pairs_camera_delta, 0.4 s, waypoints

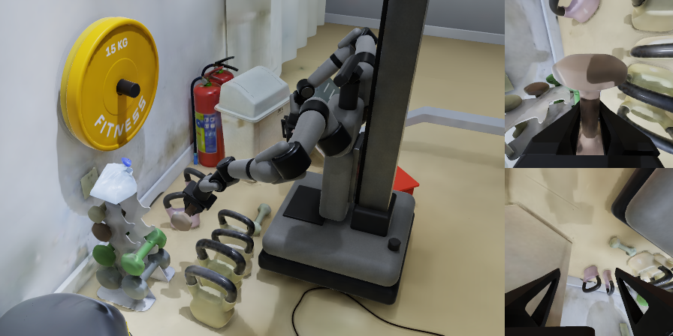R 146 -113 2150, -26 82 51, 14 56 -82, 89. L -205 141 1719, -44 63 64, 82 57 -1, 27. Camera 1393, 0 -83 -56

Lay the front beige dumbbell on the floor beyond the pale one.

R: position x=+0 y=+0 z=+0 grip=+1 | L: position x=+13 y=-50 z=+40 rotation rx=-1.1 ry=+2.5 rz=-0.8 grip=-27
